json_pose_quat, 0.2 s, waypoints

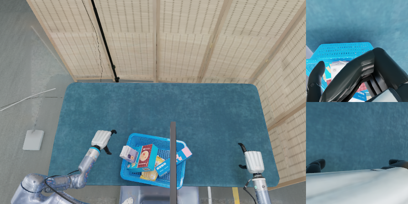R 331 -421 177, 44 38 -81, 86 9 51, 106, tips -12 68 138, -18 161 138, -24 80 86, -35 82 68, -53 81 63. L 372 277 171, 0 -46 -89, 99 -13 7, 105, tips 5 63 140, 16 158 140, 23 76 89, 35 81 71, 51 82 61. Camera 58 25 1273, 47 3 -88, 4 -100 -1
{"right": {"position": [0.331, -0.421, 0.177], "rotation": [0.054, 0.603, 0.736, 0.302], "gripper": 0.106, "thumb": [-0.012, 0.068, 0.138], "index": [-0.018, 0.161, 0.138], "middle": [-0.024, 0.080, 0.086], "ring": [-0.035, 0.082, 0.068], "little": [-0.053, 0.081, 0.063]}, "left": {"position": [0.372, 0.277, 0.171], "rotation": [0.180, 0.736, 0.634, -0.155], "gripper": 0.105, "thumb": [0.005, 0.063, 0.140], "index": [0.016, 0.158, 0.140], "middle": [0.023, 0.076, 0.089], "ring": [0.035, 0.081, 0.071], "little": [0.051, 0.082, 0.061]}}

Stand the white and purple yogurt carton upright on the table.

{"left": {"position": [0.357, 0.256, 0.171], "rotation": [0.153, 0.741, 0.627, -0.186]}}
